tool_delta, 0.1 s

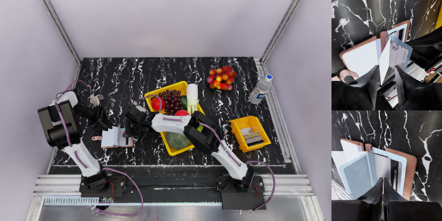R -215 941 412, -59 77 25, 80 61 2, 0. L -295 901 433, 62 78 6, 78 -63 5, 26. Camera 963, -1 86 50, 100 1 0

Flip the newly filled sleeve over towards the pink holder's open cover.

R497509502497499500500 L500489501495499499499
